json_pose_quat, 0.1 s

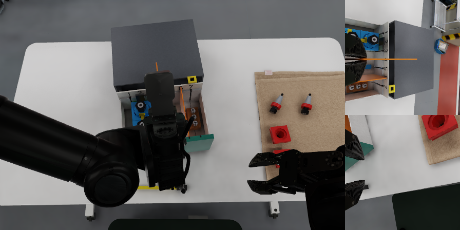R 310 -201 132, 13 49 -86, -97 25 0, 37. L 448 27 243, 67 8 -74, 12 -99 0, 3. Camera 174 -3 850, 39 1 -92, 0 -100 -1
{"right": {"position": [0.310, -0.201, 0.132], "rotation": [0.208, -0.591, 0.762, 0.162], "gripper": 0.037}, "left": {"position": [0.448, 0.027, 0.243], "rotation": [0.021, -0.930, -0.058, -0.363], "gripper": 0.003}}

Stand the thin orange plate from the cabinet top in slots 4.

{"right": {"gripper": 0.036}, "left": {"position": [0.447, 0.026, 0.239], "gripper": 0.000}}
